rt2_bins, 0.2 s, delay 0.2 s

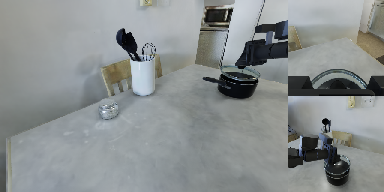R 571 -274 146, 86 -41 -30, -44 -90 -1, 32. Camera 377 489 360, 67 -56 -50, -66 -75 -4

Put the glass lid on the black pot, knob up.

0 127 126 125 128 128 127 255
